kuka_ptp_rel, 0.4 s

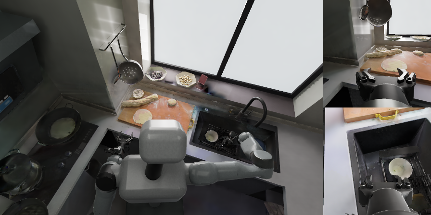R joints 40 2 -115 71 47 7 -48, 367 -554 5, 27 36 -89, 82 -58 1, 67. L joints 99 -74 -34 -128 -12 17 1, 409 215 153, 95 -13 -30, -14 -99 1, 89. Camera -191 -16 1377, 56 -4 -83, -3 -100 2

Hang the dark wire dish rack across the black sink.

R: PTP_REL {A1 -10.34, A2 9.76, A3 -2.74, A4 -11.68, A5 7.42, A6 10.98, A7 0.57}
R: GRIP(49.0)
